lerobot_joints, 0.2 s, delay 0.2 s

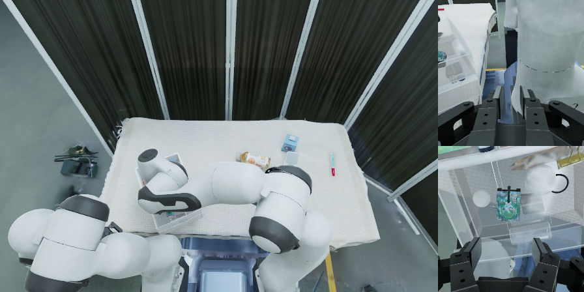R joints 33 6 30 -123 8 120 0, 207 223 222, -21 -4 -98, 23 -97 -1, 56. L joints 12 -10 65 -154 -4 87 123, 77 380 190, -7 -89 -45, -100 8 -1, 20. Camera -161 -24 1243, 56 3 -83, 3 -100 -2
{"right_j1.pos": 33.2, "right_j2.pos": 5.9, "right_j3.pos": 30.0, "right_j4.pos": -123.3, "right_j5.pos": 7.8, "right_j6.pos": 120.4, "right_j7.pos": 0.5, "right_grip.pos": 66, "left_j1.pos": 11.9, "left_j2.pos": -10.3, "left_j3.pos": 64.6, "left_j4.pos": -153.6, "left_j5.pos": -4.0, "left_j6.pos": 87.4, "left_j7.pos": 122.6, "left_grip.pos": 24}

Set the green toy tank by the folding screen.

{"right_j1.pos": 33.3, "right_j2.pos": 6.2, "right_j3.pos": 29.7, "right_j4.pos": -123.5, "right_j5.pos": 6.9, "right_j6.pos": 120.8, "right_j7.pos": 0.5, "right_grip.pos": 66, "left_j1.pos": 11.9, "left_j2.pos": -10.3, "left_j3.pos": 64.6, "left_j4.pos": -153.6, "left_j5.pos": -4.0, "left_j6.pos": 87.6, "left_j7.pos": 122.6, "left_grip.pos": 24}
